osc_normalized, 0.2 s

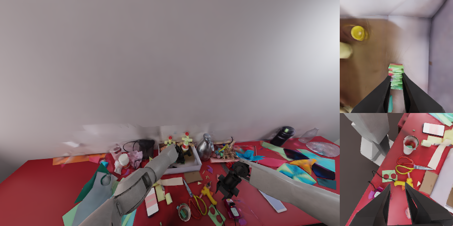R 350 -231 200, -29 41 -86, 82 57 0, 34. L 648 -65 27, 3 -37 -93, -99 -12 1, 23. Base. Camera 153 62 894, 84 -1 -55, -1 -100 0

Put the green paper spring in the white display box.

[0.000, 0.000, 0.000, 0.000, 0.000, 0.000, 0.25, 0.001, 0.003, -0.003, 0.000, 0.000, 0.000, -0.03, 0.000, 0.000, 0.000]
